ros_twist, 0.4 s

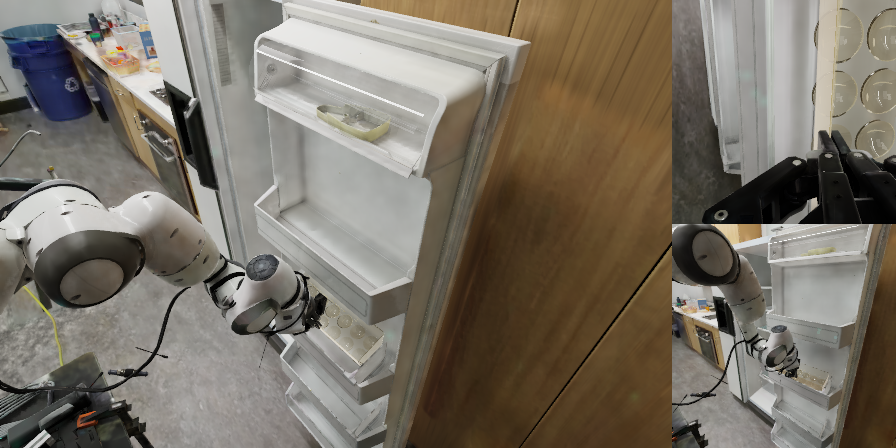R 691 -10 70, 37 0 -93, 93 6 37, 2. Camera 314 -539 974, 49 58 -64, 76 -65 0

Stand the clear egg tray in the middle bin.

twist: {linear: {x: 0.001, y: -0.001, z: -0.002}, angular: {x: 0.00, y: 0.00, z: 0.00}}
gripper: {position: 0.016}
